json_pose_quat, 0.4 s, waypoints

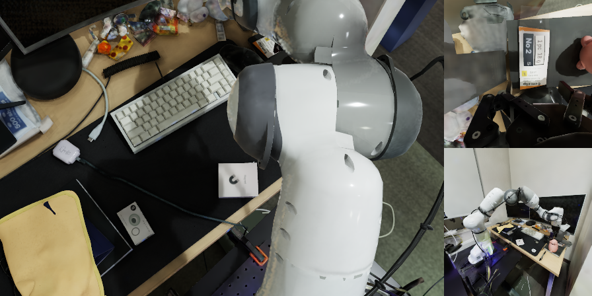R 494 -531 57, 0 -1 -100, -95 30 0, 88. Camera 125 12 936, 25 -25 -93, -71 -71 0
{"arm": {"position": [0.494, -0.531, 0.057], "rotation": [0.002, 0.593, -0.806, 0.003], "gripper": 0.088}}

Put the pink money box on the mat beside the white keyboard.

{"arm": {"position": [0.453, -0.532, 0.111], "rotation": [-0.002, 0.376, -0.927, -0.003]}}
